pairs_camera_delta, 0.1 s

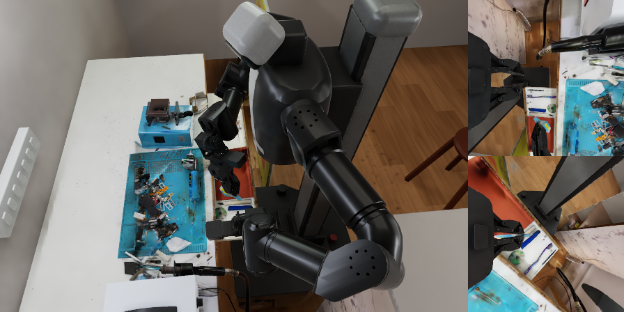R 6 140 1273, 36 75 56, -60 64 -48, 4. L 52 273 1082, -1 44 90, -10 -90 43, 21. Camera 1107, 0 -61 -79

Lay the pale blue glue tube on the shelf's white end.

R: position x=+2 y=+9 z=-7 rotation rx=-0.1 ry=-1.9 rz=-2.6 grip=-4 | L: position x=+0 y=+0 z=+0 rotation rx=+0.0 ry=+0.1 rz=+0.0 grip=-1
